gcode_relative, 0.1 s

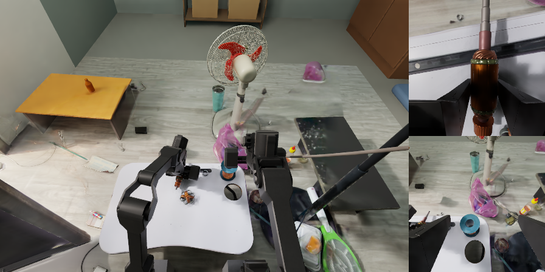R 351 -173 290, 78 2 -63, 2 -100 -1, 86. L 403 90 28, 22 -3 -97, -19 -98 -1, 28. Camera -61 -15 878, 63 -1 -77, 1 -100 1

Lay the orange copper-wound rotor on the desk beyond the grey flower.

T2 G91 G1 X-0.7 Y0.6 Z-0.5 A0.0 B0.1 C0.1 S0.0
